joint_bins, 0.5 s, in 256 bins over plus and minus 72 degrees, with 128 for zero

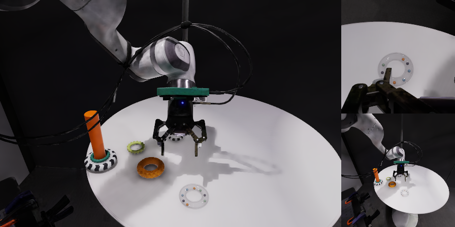R joints 0 42 -2 -89 -28 96 -29, 545 -142 110, -53 -49 -69, -67 75 -2, 88. Camera 186 -486 525, 60 63 -49, 72 -69 -1

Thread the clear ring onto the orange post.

128 137 126 133 126 131 126 255
